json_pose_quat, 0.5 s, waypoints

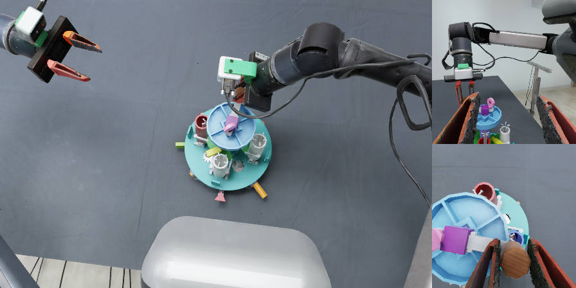R 472 6 284, 1 50 -86, 100 -1 0, 21. L 441 266 423, -31 -94 13, -95 31 1, 46. Camera 159 23 1027, 26 3 -96, 10 -99 0
{"right": {"position": [0.472, 0.006, 0.284], "rotation": [0.183, -0.688, -0.678, -0.185], "gripper": 0.021}, "left": {"position": [0.441, 0.266, 0.423], "rotation": [0.612, 0.389, -0.532, 0.438], "gripper": 0.046}}

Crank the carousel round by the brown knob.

{"right": {"position": [0.470, -0.006, 0.284], "rotation": [0.180, -0.687, -0.679, -0.187], "gripper": 0.010}, "left": {"gripper": 0.047}}
